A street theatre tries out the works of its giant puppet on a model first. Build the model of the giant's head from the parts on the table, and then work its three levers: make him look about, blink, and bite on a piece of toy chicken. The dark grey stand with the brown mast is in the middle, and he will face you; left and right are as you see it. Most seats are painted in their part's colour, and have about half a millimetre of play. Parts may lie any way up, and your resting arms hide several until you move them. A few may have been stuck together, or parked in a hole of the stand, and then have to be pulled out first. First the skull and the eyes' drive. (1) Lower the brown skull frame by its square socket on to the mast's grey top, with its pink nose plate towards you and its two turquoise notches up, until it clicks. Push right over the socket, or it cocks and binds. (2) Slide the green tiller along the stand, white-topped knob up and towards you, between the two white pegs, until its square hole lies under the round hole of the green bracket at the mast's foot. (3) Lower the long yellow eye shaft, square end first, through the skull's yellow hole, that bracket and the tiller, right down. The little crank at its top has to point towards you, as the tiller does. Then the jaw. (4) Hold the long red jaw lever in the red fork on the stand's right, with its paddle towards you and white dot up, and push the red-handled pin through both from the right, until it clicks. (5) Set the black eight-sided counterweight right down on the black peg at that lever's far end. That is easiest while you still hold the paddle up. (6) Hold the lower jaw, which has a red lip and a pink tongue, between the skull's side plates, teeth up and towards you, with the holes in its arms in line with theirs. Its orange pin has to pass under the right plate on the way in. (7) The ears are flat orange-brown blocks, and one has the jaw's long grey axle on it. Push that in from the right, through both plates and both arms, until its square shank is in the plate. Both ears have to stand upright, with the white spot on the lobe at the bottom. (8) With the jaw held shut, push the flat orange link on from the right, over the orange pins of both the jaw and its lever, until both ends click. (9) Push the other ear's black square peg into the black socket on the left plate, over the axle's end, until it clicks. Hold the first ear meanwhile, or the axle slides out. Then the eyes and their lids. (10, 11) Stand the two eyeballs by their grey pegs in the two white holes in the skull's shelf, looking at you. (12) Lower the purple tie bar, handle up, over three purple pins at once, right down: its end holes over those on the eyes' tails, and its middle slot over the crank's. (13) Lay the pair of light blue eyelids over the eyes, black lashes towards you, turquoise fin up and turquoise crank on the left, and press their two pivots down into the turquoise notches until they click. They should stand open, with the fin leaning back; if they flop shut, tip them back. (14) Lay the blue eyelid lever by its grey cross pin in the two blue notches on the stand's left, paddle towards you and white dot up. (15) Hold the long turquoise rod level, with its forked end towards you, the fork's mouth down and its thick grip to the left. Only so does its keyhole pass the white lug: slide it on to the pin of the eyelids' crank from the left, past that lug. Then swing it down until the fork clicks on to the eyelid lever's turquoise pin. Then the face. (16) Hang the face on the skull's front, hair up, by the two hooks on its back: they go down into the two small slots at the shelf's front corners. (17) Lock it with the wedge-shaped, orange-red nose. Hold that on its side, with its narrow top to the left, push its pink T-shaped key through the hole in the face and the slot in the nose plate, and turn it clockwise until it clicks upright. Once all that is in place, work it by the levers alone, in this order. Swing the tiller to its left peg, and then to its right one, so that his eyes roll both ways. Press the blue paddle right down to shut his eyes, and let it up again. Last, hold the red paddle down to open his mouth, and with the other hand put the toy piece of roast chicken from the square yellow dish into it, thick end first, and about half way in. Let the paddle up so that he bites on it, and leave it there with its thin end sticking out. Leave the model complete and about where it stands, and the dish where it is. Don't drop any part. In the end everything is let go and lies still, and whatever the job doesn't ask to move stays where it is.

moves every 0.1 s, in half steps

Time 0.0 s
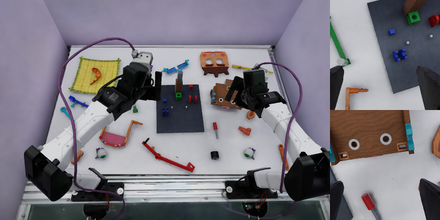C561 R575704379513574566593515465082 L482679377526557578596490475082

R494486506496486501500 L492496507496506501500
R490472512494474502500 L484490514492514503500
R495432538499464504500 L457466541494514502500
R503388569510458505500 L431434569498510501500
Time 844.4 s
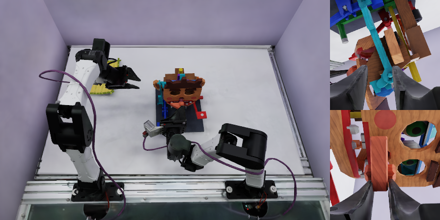C561 R514700367496499600499400499015 L470693390551583521513469594029

R509498484
R507498485
R505496485
R503492490
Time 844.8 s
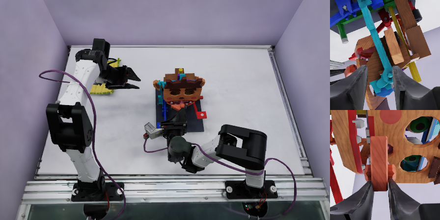C561 R514701365496500600497400500015 L470693390551583521513469594029

R503490497
R502490499
R503490501
R501492502
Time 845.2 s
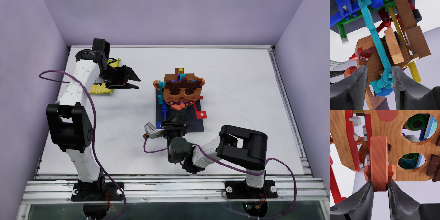C561 R514701364496499600498400499015 L470693390551583521513469594029

R501496502
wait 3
R499502504500500500490
R498500507
R498500507
R496500506
R498500505
R498500505
R498500505
R498500505
R498500505
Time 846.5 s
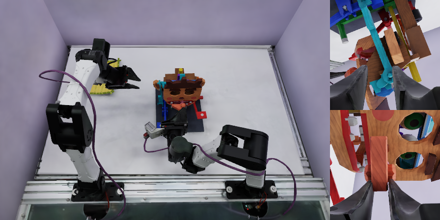C561 R515700365497499600499400499015 L470693390551583521513469594029

R497500503
R495500504
R494500502
R494500502
R494500502
R494500502
R496500501
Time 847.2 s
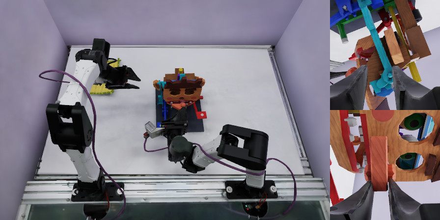C561 R515699365497499600499400499016 L470693390551583521513469594029

hold
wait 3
R498504501499500503490
R499504503
R499504503
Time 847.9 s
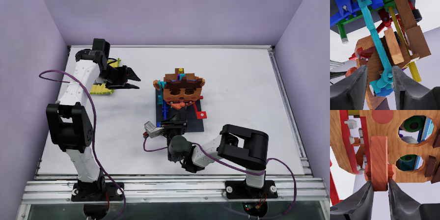C561 R514700365496499600500400499016 L470693390551583521513469594029

R501504502
hold
hold
hold
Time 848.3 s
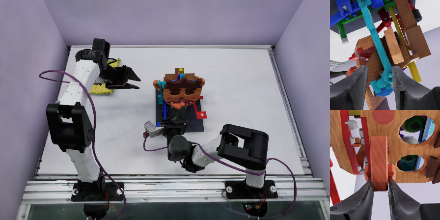C561 R514700365496499600500400499016 L470693390551583521513469594029

R501502502
R501500504
R500500506
R500500506
